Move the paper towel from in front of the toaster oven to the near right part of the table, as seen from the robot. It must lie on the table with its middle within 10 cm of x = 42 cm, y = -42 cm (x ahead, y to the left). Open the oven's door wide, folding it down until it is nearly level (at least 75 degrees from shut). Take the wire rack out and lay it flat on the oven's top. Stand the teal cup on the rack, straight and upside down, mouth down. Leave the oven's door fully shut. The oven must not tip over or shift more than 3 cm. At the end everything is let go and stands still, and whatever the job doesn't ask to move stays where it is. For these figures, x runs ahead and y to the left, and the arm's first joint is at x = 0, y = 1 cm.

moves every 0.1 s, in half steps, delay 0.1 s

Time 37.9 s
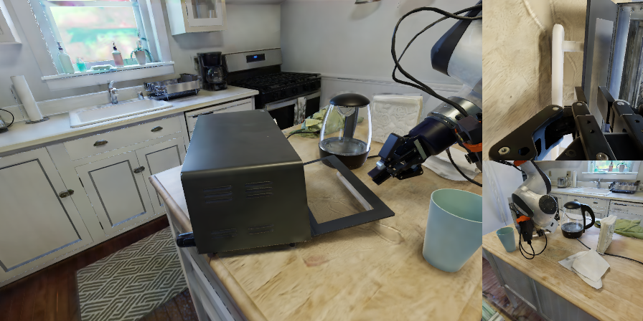C527 R572579366422562492438422494020e630448293

R513492495
R507492497
R502496499
hold
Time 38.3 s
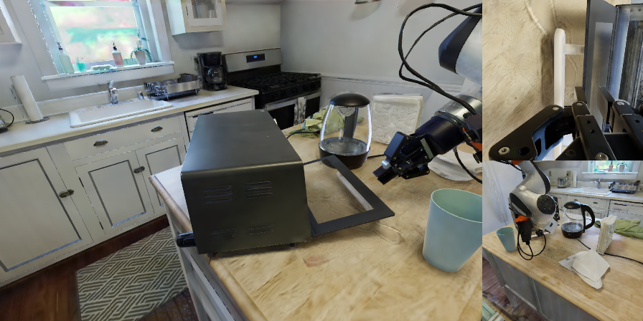C527 R574578365422562494438422495020e631447292

R499504503
R499506503
R499506503
R499506503
R499506503
R499506503
R499506503
R499506503
R491494503491508499500
R483482506484516497500
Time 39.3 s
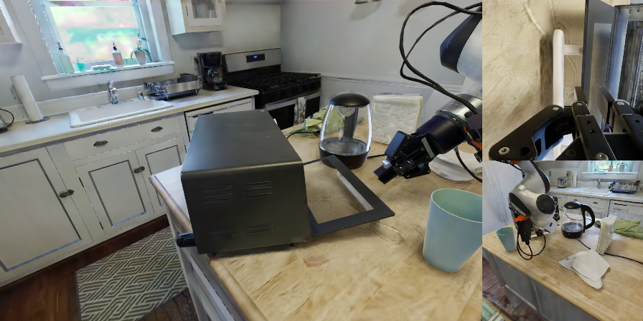C527 R574577365422562494438422496020e631447291

R459458511466534494512
R437436513452548490512
R410424516443556489519
R397422515438562489510
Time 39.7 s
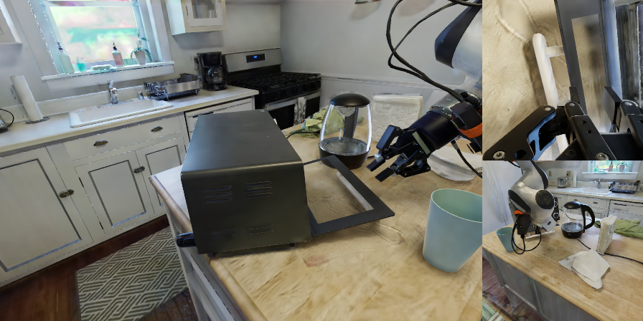C527 R569574366423564495437425521031e630446289

R390436515436564488518
R389452518434566488510
R387472518432566489519
R386486521431566487511
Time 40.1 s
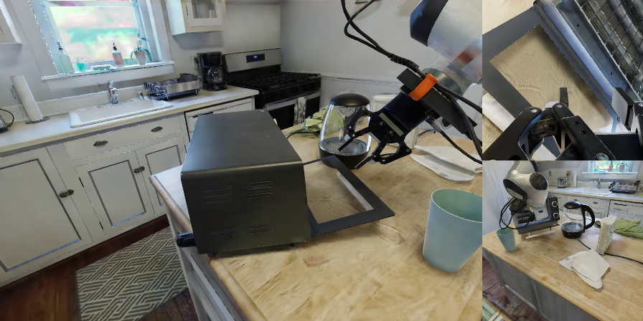C527 R553565368426567497446443562050e627445284

R385502524429566488510
R383514524429566488500
R389524524434562488500
R398528523441556490500
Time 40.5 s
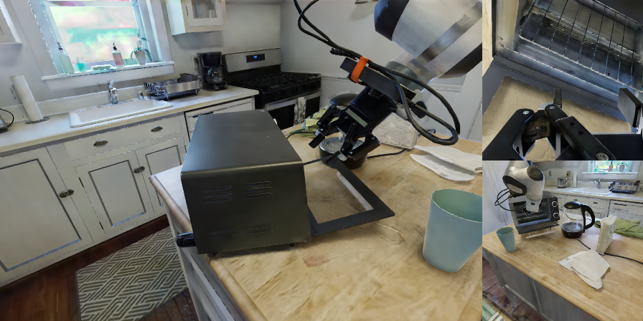C527 R537563370430571497470474592061e622447286

R420526521454544491500
R440522518466532495500
R463514516480520497500
R479508512489510500500
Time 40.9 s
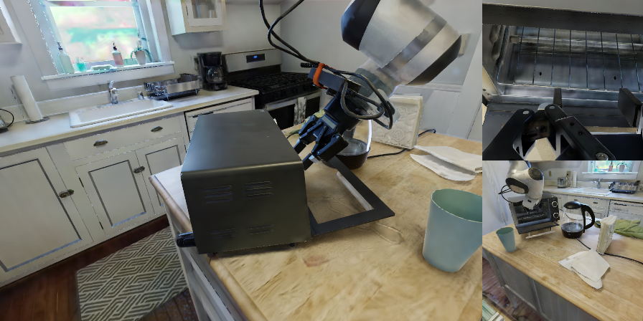C527 R526567371432573495491498600061e616450291

R486502509496506500500
R489500506
R491500503
R490500502
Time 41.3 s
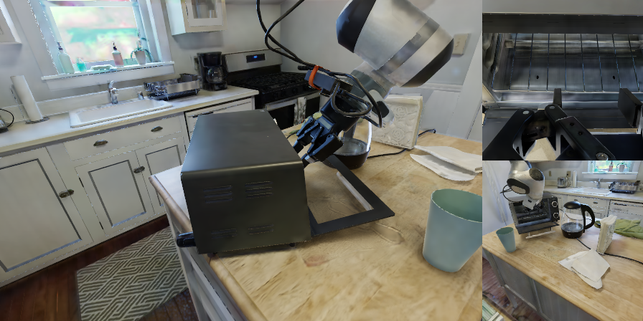C527 R525567372432573496493499600061e615451292

R490502502
R492502501
R494502502
hold
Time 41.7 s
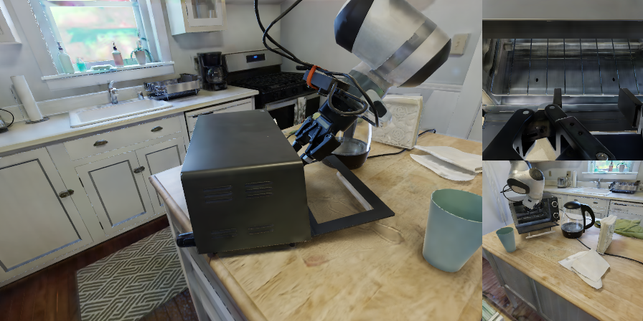C527 R524567372432573496493500600061e615451292

hold
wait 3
R495506498
R490512497
R475526496
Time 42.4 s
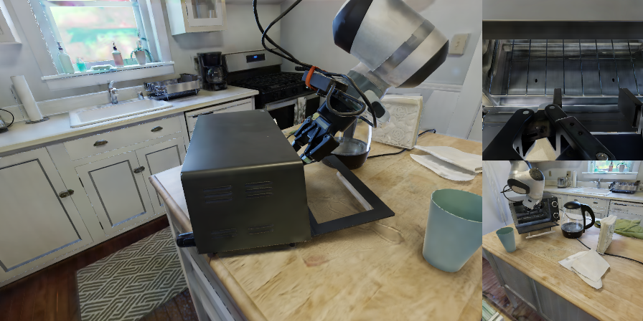C527 R524567373432573496493500600061e614452293

R463538497
R456544497
R453544500
R458540503
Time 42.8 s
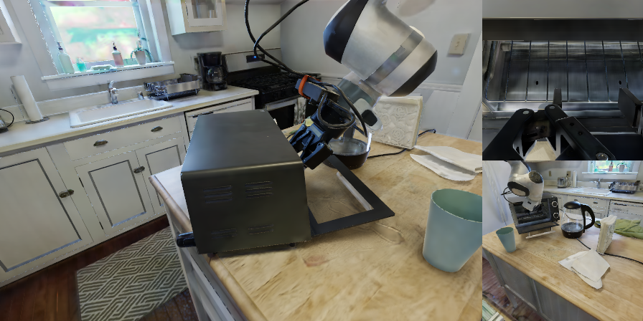C527 R519573371434575495493501600061e611454295

R463532505
R472522506
R479516506
R487510505
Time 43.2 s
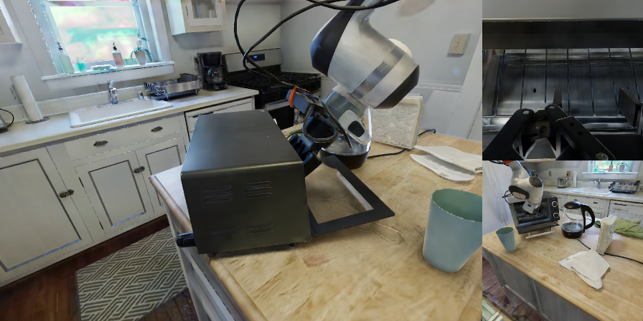C527 R515577371434575495494501600061e608457298

R491504503
R493500503
R494498502
R494498502
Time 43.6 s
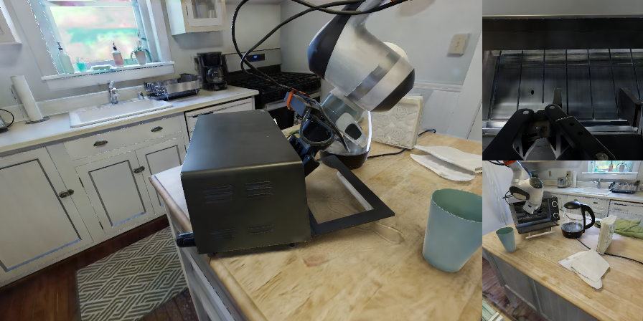C527 R514578372433574495494501600061e607458298

R496498500
hold
R499500498501500502460
R500500500500500500460
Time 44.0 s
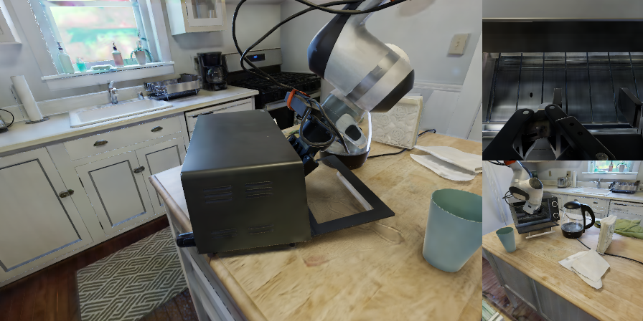C527 R514578372432573496493500600059e607458298

R502500499500500500460
R502500499500500500460
R511500500500500500460
R520500501500500500460
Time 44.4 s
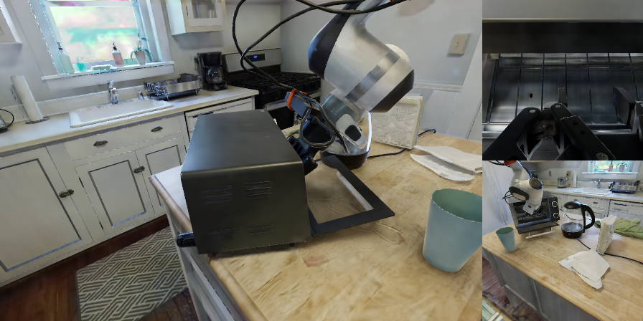C527 R514578372432573496493500600052e607458298

R539500502
R561500503
R580500502
R594500499
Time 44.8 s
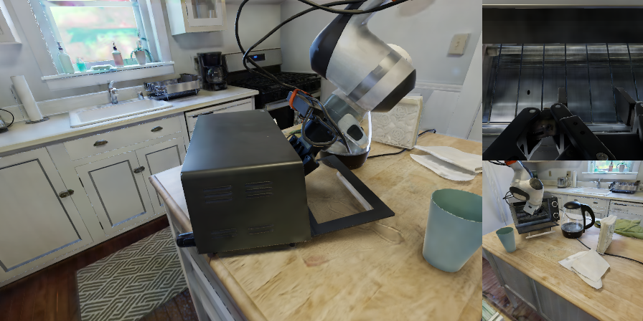C527 R516578373432573496494499600053e608457299

R599500497
R601498497
R600496495
R600496495
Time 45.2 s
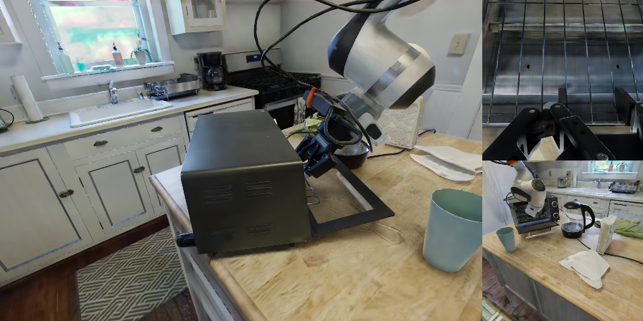C527 R527578374432573497494499600053e612455298

R600494495
R600494495
R600492493
R598490494
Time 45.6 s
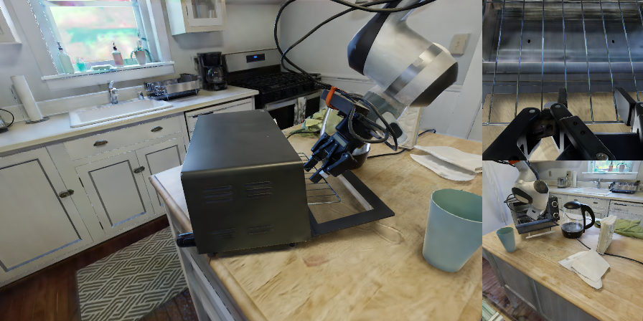C527 R537579375432573497494498600053e615453297

R597488492
R595486492
R593482491
R591480492
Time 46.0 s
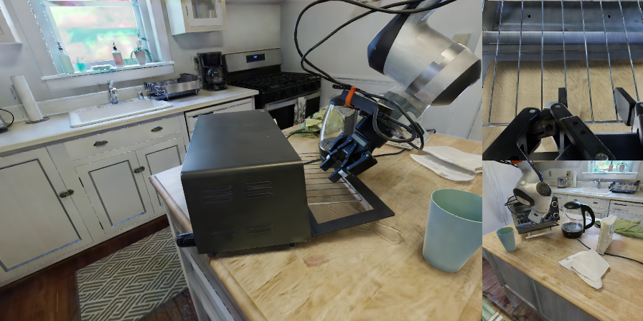C527 R548580376432573497495499600053e619452297

R584478490
R577478489
R559478487
R546478485
